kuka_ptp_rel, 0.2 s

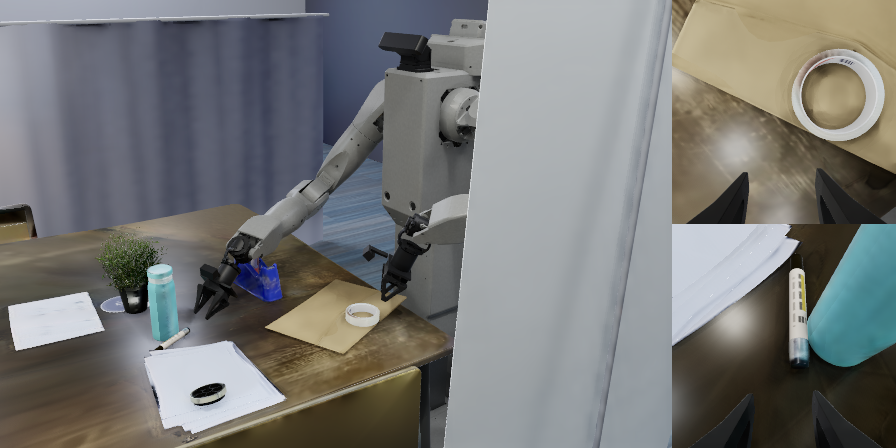R joints -31 -22 43 73 -28 -36 -3, 764 -77 49, 74 27 -62, 46 -87 18, 36. L joints 52 80 -89 -133 82 41 -23, 367 223 117, 31 -28 -91, -65 -76 1, 41. Torso joints -312. Base. Head 0 58. Camera 1380 1456 895, -53 -77 -34, -82 57 0

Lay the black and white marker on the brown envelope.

R: PTP_REL {A1 -0.01, A2 -0.09, A3 -0.21, A4 0.00, A5 0.00, A6 0.00, A7 0.00}
R: GRIP(35.4)
L: PTP_REL {A1 0.00, A2 0.04, A3 0.00, A4 -0.06, A5 -0.01, A6 0.01, A7 0.00}
L: GRIP(41.6)
